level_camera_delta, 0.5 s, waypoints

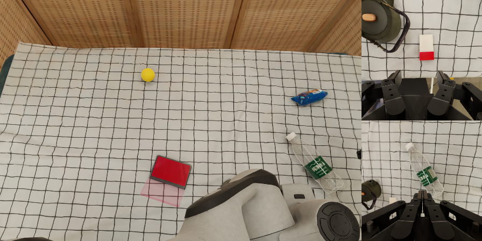R 463 635 164, -18 98 3, 98 18 0, 1. L 263 757 -6, 6 100 -2, 100 -6 -1, 60. Camera 870, 0 93 37, 100 0 0

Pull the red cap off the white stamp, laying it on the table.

R535498507496499497499 L524522505501494508501
